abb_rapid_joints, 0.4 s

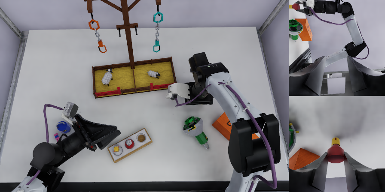R joints 12 117 89 -59 -1 -77, 387 -252 58, 5 2 -100, 100 0 5, 32. L joints -28 61 13 54 27 -96, 225 71 234, 59 -81 6, 2 9 100, 46. Camera 68 -35 899, 37 2 -93, 0 -100 -2
T_ROB_R: MoveAbsJ [12.2,117.0,89.3,-59.3,-0.7,-77.4], vmax, fine, tool0;
T_ROB_R: g_MoveTo 31.8;
T_ROB_L: MoveAbsJ [-27.9,61.5,12.5,53.8,26.7,-96.2], vmax, fine, tool0;
T_ROB_L: g_MoveTo 45.9;

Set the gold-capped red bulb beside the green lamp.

T_ROB_R: MoveAbsJ [11.6,117.2,87.8,-60.6,-0.3,-78.6], vmax, fine, tool0;
T_ROB_R: g_MoveTo 0.0;
T_ROB_L: MoveAbsJ [-27.9,61.4,12.5,53.8,26.7,-96.2], vmax, fine, tool0;
T_ROB_L: g_MoveTo 45.7;
